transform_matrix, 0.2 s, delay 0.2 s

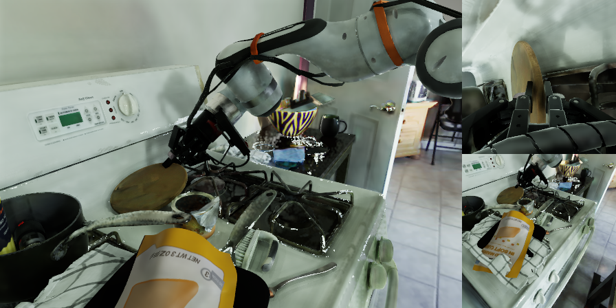R 850 -15 59, 40 67 -62, -20 -60 -77, 18. Camera 350 533 373, 47 -80 -36, -86 -51 0
matrix: 0.894 -0.198 0.402 0.850 -0.435 -0.602 0.669 -0.015 0.110 -0.773 -0.624 0.059; gripper: 0.018

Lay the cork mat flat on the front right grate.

matrix: 0.858 -0.238 0.455 0.841 -0.513 -0.399 0.760 -0.040 0.001 -0.886 -0.464 0.081; gripper: 0.000
